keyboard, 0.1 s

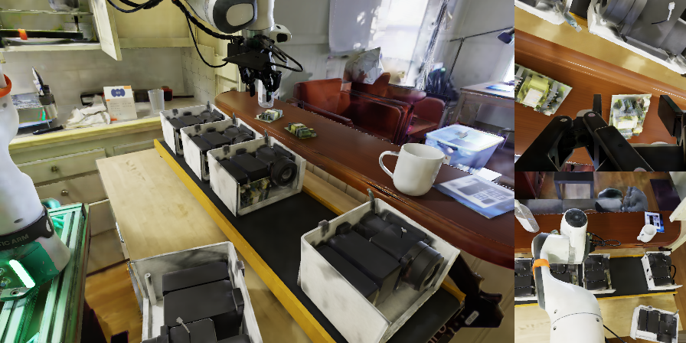R 18 221 897, 8 95 30, -85 -10 52, 58. Camera 496, 2 49 87, 100 -3 0

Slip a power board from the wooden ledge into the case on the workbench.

> d6 f4 w24 k2 l1
